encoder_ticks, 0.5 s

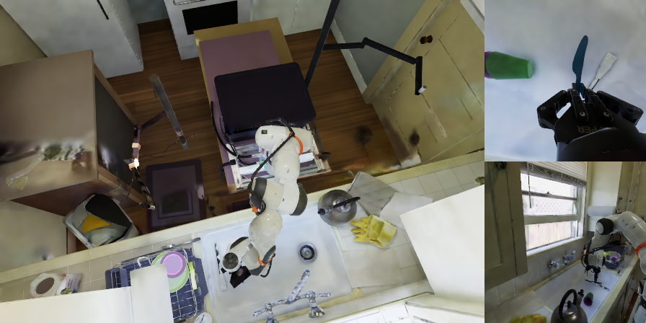R joints -18 52 -15 -111 37 161 93, 461 -339 -83, 1 0 -100, 40 -92 1, 16. Camera 508 -296 1552, -35 7 -93, 20 98 0
1846,2643,1879,786,2474,3875,3109,16

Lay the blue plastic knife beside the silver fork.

1855,2627,1864,778,2457,3853,3122,0
